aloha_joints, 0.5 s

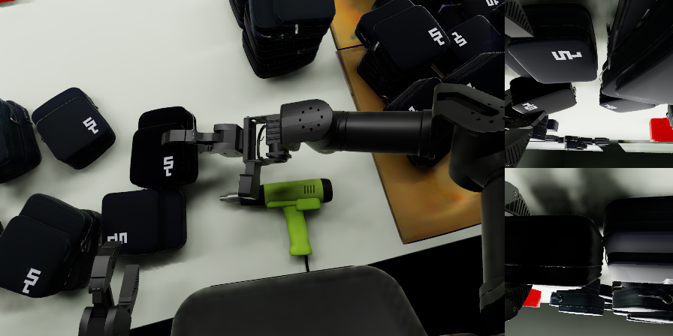R joints -64 -33 102 -91 35 -9 -2, 410 155 64, 21 90 -37, 2 38 93, 69. L joints 91 50 -14 -155 100 -48 -16, 189 256 121, 90 -11 -43, 43 -5 90, 106. Camera 155 8 777, 23 -3 -97, -14 -99 0
[1.592, 0.874, -0.246, -2.713, 1.740, -0.831, -0.271, 0.98, -1.122, -0.568, 1.776, -1.588, 0.603, -0.156, -0.034, 0.64]

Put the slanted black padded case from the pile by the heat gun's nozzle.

[1.592, 0.874, -0.246, -2.713, 1.740, -0.831, -0.271, 0.99, -1.121, -0.557, 1.773, -1.558, 0.601, -0.172, -0.044, 0.46]
